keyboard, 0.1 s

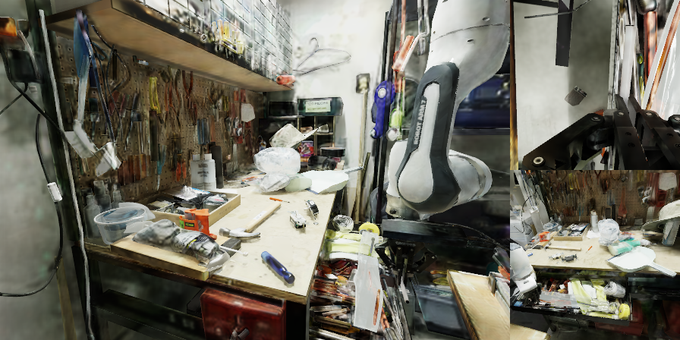R 353 388 546, 1 100 -3, -93 2 38, 8. Camera 291, 0 19 98, 100 2 0

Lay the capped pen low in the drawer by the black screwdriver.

> x7
